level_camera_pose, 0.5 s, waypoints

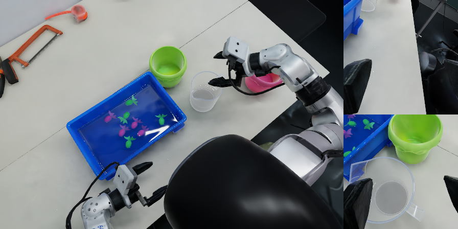R 120 577 322, -77 61 17, 24 4 97, 80. L -39 633 40, 81 29 52, 59 -41 -70, 80. Camera 726, 0 95 31, 100 0 0
R530644331423561517524504597080 L490658260581529552559459430080

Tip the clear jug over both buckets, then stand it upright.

R531643333423560520526501597080
